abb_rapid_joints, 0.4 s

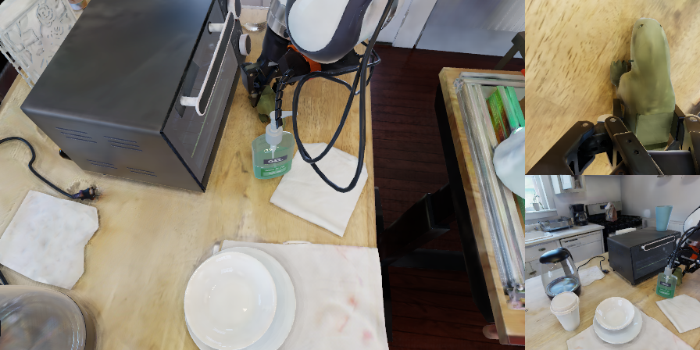R joints -17 19 6 -138 30 168 19, 531 -112 32, 24 9 -97, 82 51 26, 44. Camera 509 346 574, 2 -46 -89, -100 -7 1
MoveAbsJ [-17.0,19.5,5.9,-137.9,29.8,168.0,18.6], vmax, fine, tool0;
g_MoveTo 44.0;

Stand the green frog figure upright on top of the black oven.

MoveAbsJ [-17.7,20.3,6.6,-137.5,29.9,168.6,18.3], vmax, fine, tool0;
g_MoveTo 3.6;
